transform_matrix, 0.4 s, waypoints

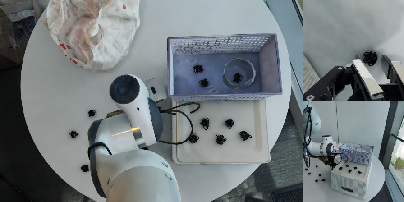R 609 81 26, 6 -2 -100, 42 91 1, 40. Camera 447 -10 933, 19 6 -98, -2 -100 -7
matrix: -0.904 0.423 0.058 0.609 0.423 0.906 -0.018 0.081 -0.060 0.009 -0.998 0.026; gripper: 0.040

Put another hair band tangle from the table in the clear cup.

matrix: -0.904 0.419 0.084 0.610 0.417 0.908 -0.040 0.081 -0.093 -0.001 -0.996 0.018
